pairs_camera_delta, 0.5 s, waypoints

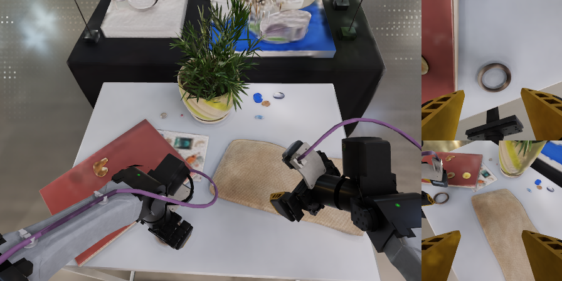R 171 87 588, -48 -5 88, 68 -65 33, 92. L -114 211 671, 3 52 85, 83 46 -31, 89. Camera 728, -4 -51 -86

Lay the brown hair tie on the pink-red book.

R: position x=-6 y=+2 z=-14 rotation rx=+0.2 ry=-3.5 rz=-0.2 grip=+1 | L: position x=+0 y=+0 z=+0 grip=+1
